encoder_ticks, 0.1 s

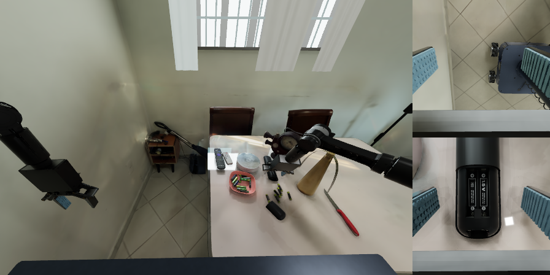R joints -6 32 -90 70 68 47, 616 -399 17, 40 -8 -91, -18 -98 0, 84. L joints -19 4 -112 80 -108 151, 366 438 145, -2 -2 -100, 3 -100 1, 84. Torso joints 189. Base. Camera 101 0 622, 82 -2 -57, -2 -100 1
1982,2414,1027,2841,2823,2579,84,1828,2094,778,2959,821,3767,84,189,0,0,2048

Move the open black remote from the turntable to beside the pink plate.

1982,2414,1027,2841,2823,2579,46,1828,2094,778,2959,821,3767,84,189,0,0,2048
